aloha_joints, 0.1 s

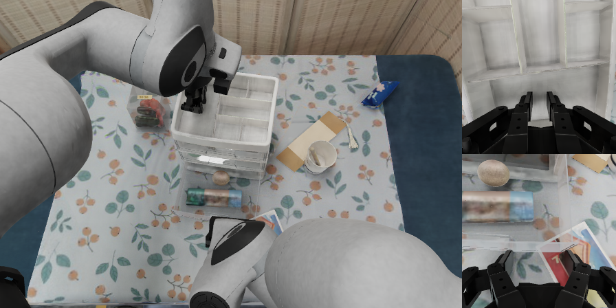R joints 18 16 16 -149 -102 150 92, 373 -34 22, 52 -17 -84, -14 -98 11, 65. L joints 2 24 -22 -100 12 122 36, 623 56 209, 1 2 -100, -96 27 -1, 20. Camera 223 -18 858, 39 1 -92, -1 -100 -1
[0.037, 0.411, -0.390, -1.752, 0.203, 2.131, 0.627, 0.23, 0.311, 0.271, 0.282, -2.601, -1.783, 2.618, 1.604, 0.77]

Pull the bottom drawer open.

[0.043, 0.430, -0.392, -1.799, 0.198, 2.193, 0.635, 0.23, 0.321, 0.246, 0.296, -2.627, -1.745, 2.619, 1.602, 0.62]
